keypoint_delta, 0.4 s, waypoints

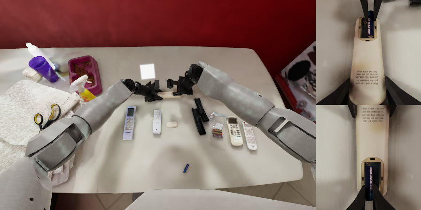R 121 773 447, -28 96 3, -5 -4 100, 9. L 14 798 448, 82 57 7, 5 5 -100, 44. Base. Head 0 65. Camera 810, 0 90 43, 100 0 0

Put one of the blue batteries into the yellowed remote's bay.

R499503498502502484500500514 L500500499496501544500506456 B500500500 E500500
